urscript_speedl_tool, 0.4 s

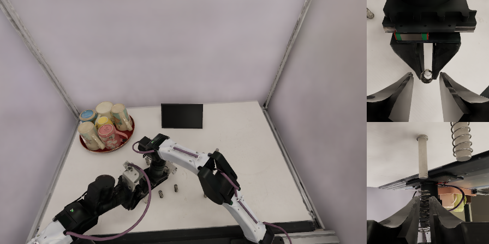R -181 769 301, -31 87 -38, 75 -3 -66, 14. L -192 732 292, 54 58 61, 75 0 -66, 36. Camera 859, -2 75 66, 100 3 0

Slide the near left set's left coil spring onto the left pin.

speedl(in_tool([-0.001, 0.000, 0.000, 0.00, 0.00, 0.00]), a=5) # right
rq_move(255) # right
speedl(in_tool([-0.001, 0.001, 0.001, 0.00, 0.00, 0.00]), a=5) # left
rq_move(193) # left
